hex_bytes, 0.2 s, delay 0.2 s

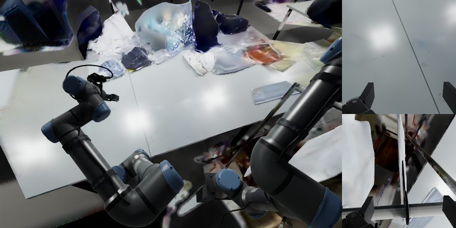R 688 482 391, 14 98 17, -70 -2 71, 88. L -360 656 556, 2 87 49, 100 -1 -1, 88. Camera 1087, 0 82 57, 100 1 0

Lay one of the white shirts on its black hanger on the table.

802808802800800800000800800800800800800000
